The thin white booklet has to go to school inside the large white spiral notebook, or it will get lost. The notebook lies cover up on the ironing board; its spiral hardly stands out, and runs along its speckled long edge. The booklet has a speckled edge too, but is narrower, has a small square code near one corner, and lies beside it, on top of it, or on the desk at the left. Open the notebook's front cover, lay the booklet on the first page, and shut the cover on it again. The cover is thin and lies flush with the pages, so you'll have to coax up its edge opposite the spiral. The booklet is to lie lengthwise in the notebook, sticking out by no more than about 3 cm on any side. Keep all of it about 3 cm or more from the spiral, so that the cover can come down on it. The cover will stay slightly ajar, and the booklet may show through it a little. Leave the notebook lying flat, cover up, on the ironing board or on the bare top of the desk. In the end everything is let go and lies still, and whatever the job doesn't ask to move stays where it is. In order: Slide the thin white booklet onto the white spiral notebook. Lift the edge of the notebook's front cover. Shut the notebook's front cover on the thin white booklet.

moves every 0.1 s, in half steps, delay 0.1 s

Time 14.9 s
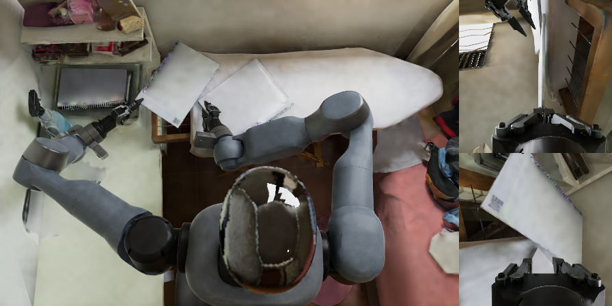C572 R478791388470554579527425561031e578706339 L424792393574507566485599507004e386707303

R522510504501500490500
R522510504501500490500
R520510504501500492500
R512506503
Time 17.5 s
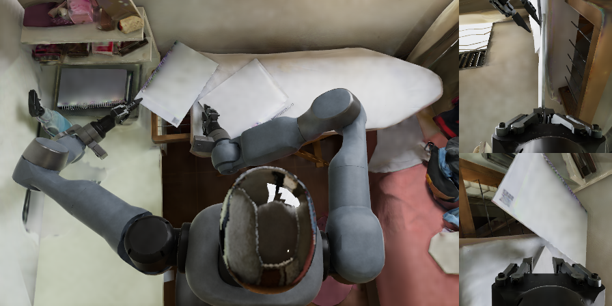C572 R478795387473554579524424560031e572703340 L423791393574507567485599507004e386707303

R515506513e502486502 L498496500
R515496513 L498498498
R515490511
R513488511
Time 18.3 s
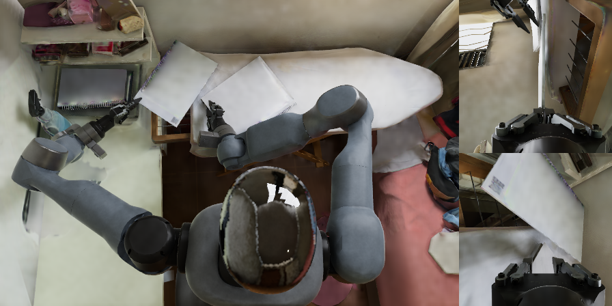C572 R482793390473555579524424561031e575699340 L422791393574507567485599507004e386706303

R511484511e504476502
R511484511e502474502 L519500490
R511486511 L538498480
R511488509 L548496477e494476497
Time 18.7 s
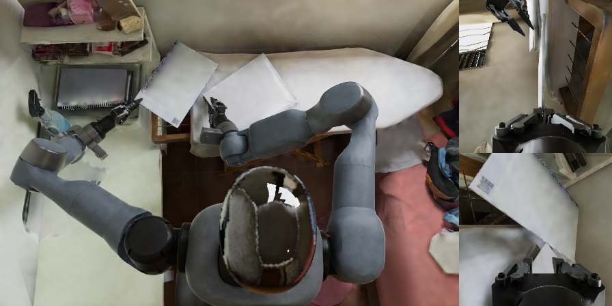C572 R484790392472554579524424560031e576695340 L426791390574507567484598507004e385705302

R513490509 L544494480e496480498
R511492507 L533496487
R504488498 L523494492
R499484490 L516492494
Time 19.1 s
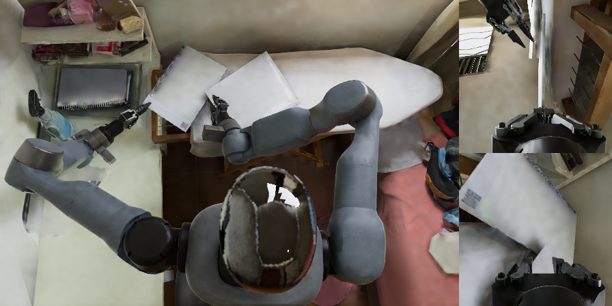C572 R486788392473554579524424560031e577692340 L432790388574507567485599507004e384702301

R495484486 L512492495
R493486489e490482501 L510492497
R495488490e488480501 L508494497
R495488492 L508494499
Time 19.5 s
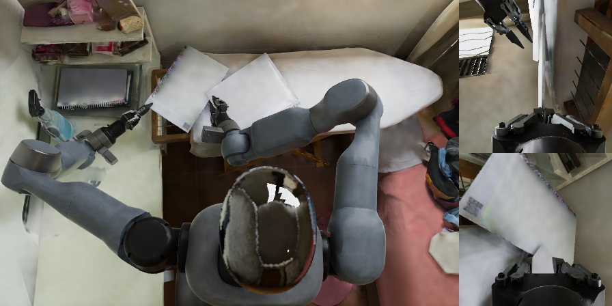C572 R485786391473554579524424560031e577691340 L433789387574507567485599507004e383701300

R497492492 L508496499
R495492492 L508496499
R495490492 L506496497
R495492494 L504496498
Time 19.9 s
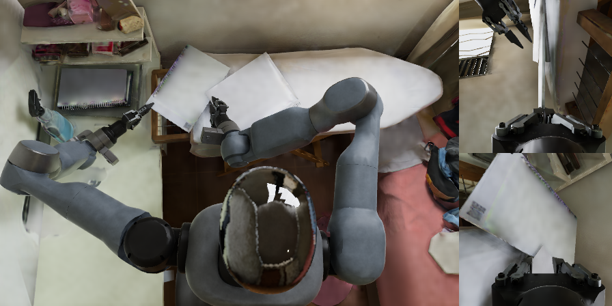C572 R485784389473554579524424560031e576689340 L434788387574507567485599507004e383700299

R496496498
R498496500e494492501
R498496500e494492501
hold
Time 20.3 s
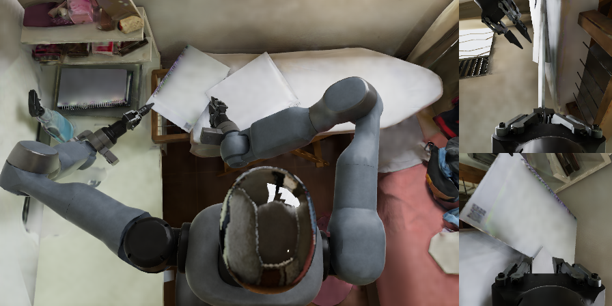C572 R484784389473554579524424560031e576689340 L434788386574507567485599507004e383700299

hold
hold
R520468474 L519490514505504506497
R539436450502496498500 L537482526507510513497
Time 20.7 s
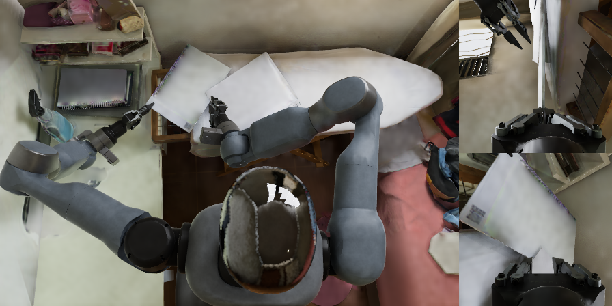C572 R488780386473554580524424560031e580683339 L437787388575508565481598509004e383699300

R561436444503484490500 L548472535509514513497
R573452446506476481500 L546472536511514513497
R590466453508474477500e546392461 L544476534511514513497
R588470453506472477500e537384452 L542474536511512513497
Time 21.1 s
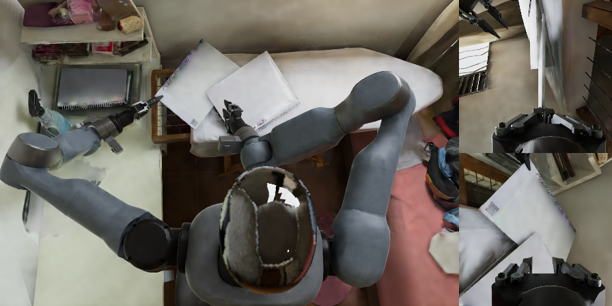C572 R500771377467554578507420559031e589670333 L445783393580511559474595517004e385696303

R592468457508472475500 L542474538512512515497
R592468457508474475500 L546472538509514513497
R592470457508474475500 L550474535509514511497
R592470459508472475500e514394420 L552478533509514511497
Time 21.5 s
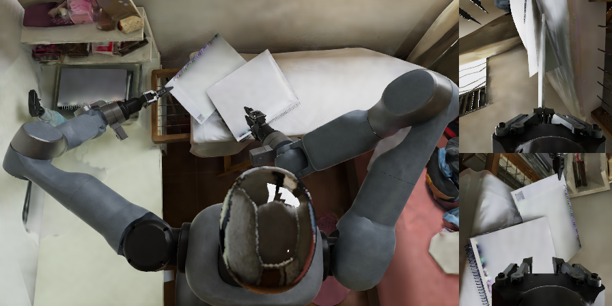C572 R520764368460556573478417551031e596649322 L456778400585516551467590527004e390693310

R560484476505486485500e495430450 L559486526507516507497
R523494494 L563490524504518504497
L568500515500518500497
L567510509498516498497
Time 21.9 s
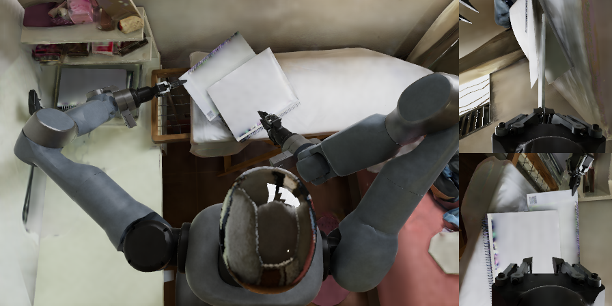C572 R525763365460556572473417549031e596640316 L469777404590517540469589532004e396693318

Re488490497 L567514505496516496497
Re486488497 L565514506493516495497
L549522503491510493497
L532532499489506491497e526544520
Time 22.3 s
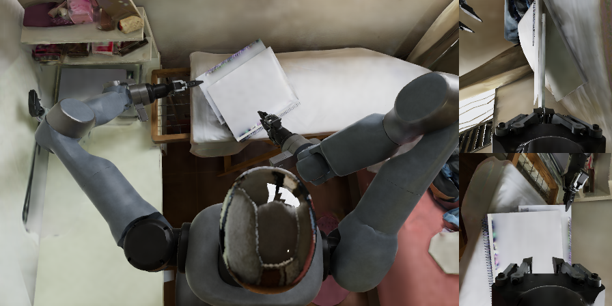C572 R525763365460556572473417549031e595640316 L481781403594514530476592530004e403699324

L515538492487502489497
L508536495487500489497
L506534495487500489497
L506534495487500491497
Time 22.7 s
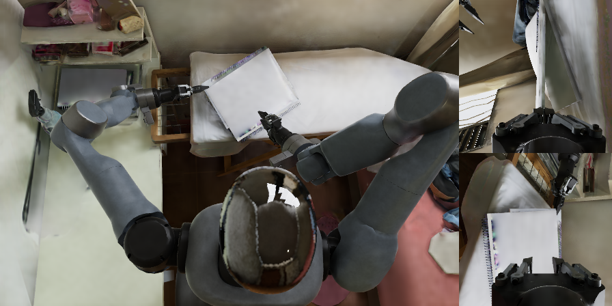C572 R525763366460556572473417549031e595640316 L483787402595510528483596522004e406705326

L506522495491500495497
L504506500
hold
hold
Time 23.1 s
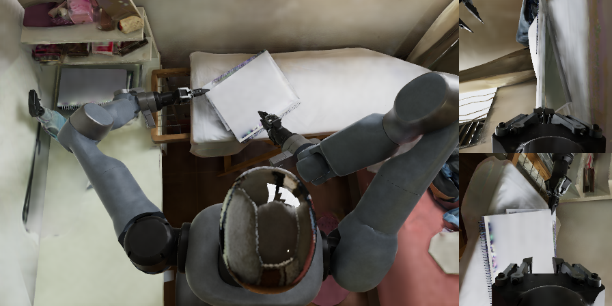C572 R525762366460556572473417549031e595639316 L484790401596509528485597518005e408708327

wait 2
L502496500500500500517
L500490498500500500517
L500502498489498511518
L500518500476496524508
L504518500473496527508
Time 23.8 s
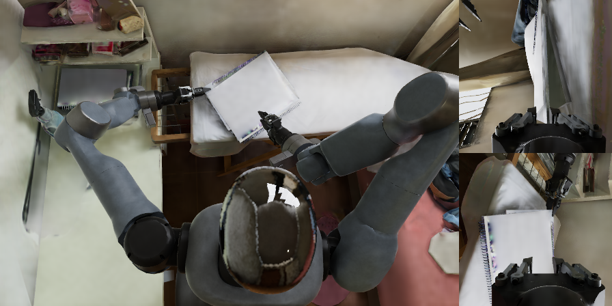C572 R525762366460556572473417549031e595639316 L484792401594520528476597510022e407703327

L506518497473496527505
L506522495473496527507
L504520498473496527505
L489510491485498516500e511464507
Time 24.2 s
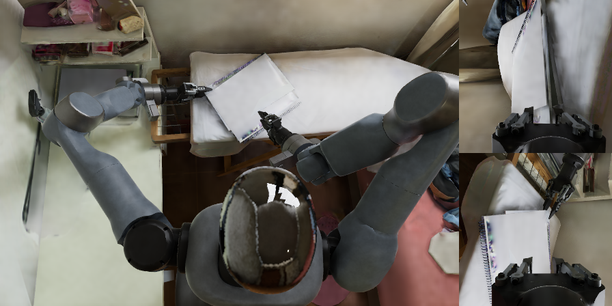C572 R525762366460556572473417549031e595639316 L484797402586544525457590489030e406693327

L475500486e500482500
L460508482
L458504484
L461472470
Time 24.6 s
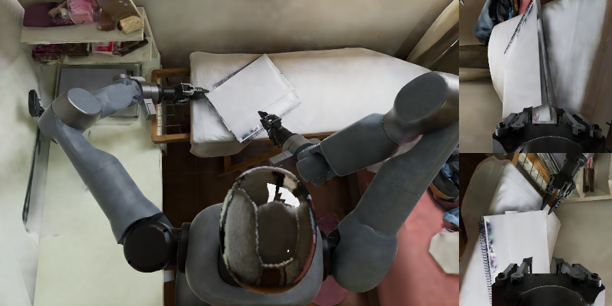C572 R525762366460556572473417549031e595639316 L479796400586545525456589489031e404687325

L463448453
L472430442
L480428436
L490458459e478460464
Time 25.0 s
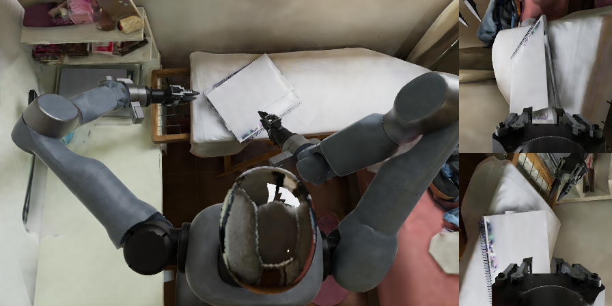C572 R525762366460556572473417549031e595639316 L472783390585546525456589489031e397679317

L500488482e499484494
L501506492
L498504496
L498504496
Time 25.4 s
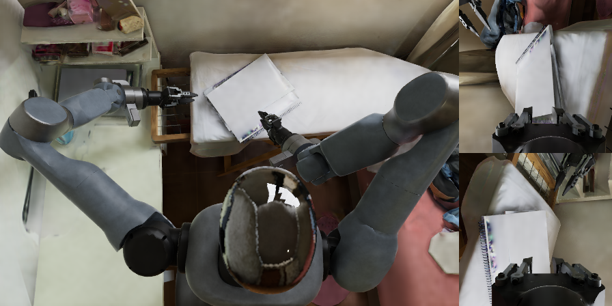C572 R525762366460556572473417549031e595639316 L472781388586545525456589488031e395675313

L498504496
hold
hold
hold
hold
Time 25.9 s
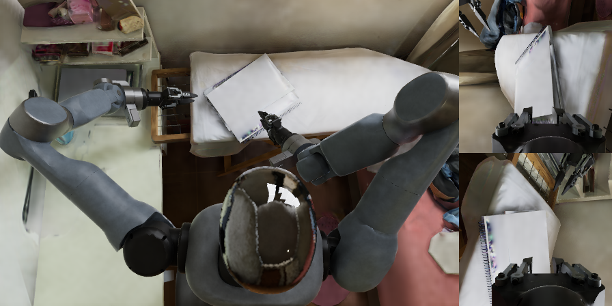C572 R525762366460556572473417549031e595639316 L472781388586546525456589488031e395675313

hold
hold
hold
hold
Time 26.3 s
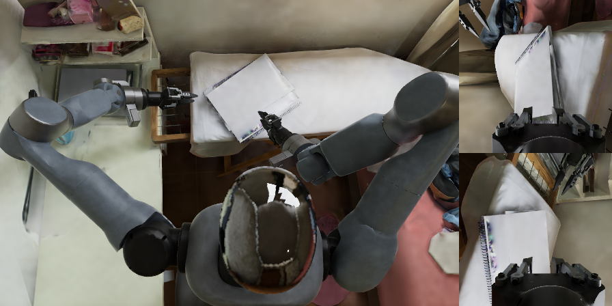C572 R525762366460556572473417549031e595639316 L472781388585546525456589488031e395675313

hold
hold
hold
hold
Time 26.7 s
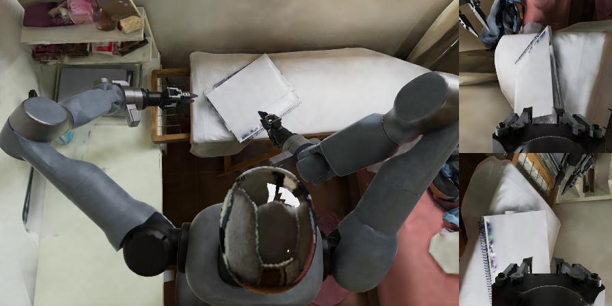C572 R525762366460556572473417549031e595639316 L472781388585546525456589488031e395675313

done
